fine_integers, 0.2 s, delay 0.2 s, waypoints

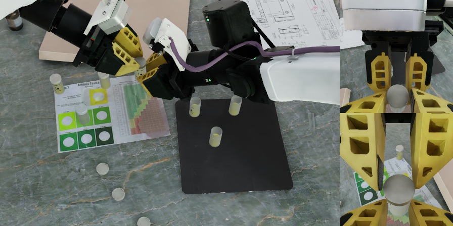R 355 39 123, 23 86 -45, 97 -26 0, 19. L 360 56 160, -23 -86 -45, -97 25 2, 22. Camera -112 2 711, 55 -1 -83, 0 -100 1
35468,3852,12294,-17810,-13596,-10904,1932,35989,5565,15985,13183,-16837,7906,2163

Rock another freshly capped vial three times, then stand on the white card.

35622,4092,12922,-17546,-13670,-11204,0,35958,5611,15627,13314,-16982,7737,0
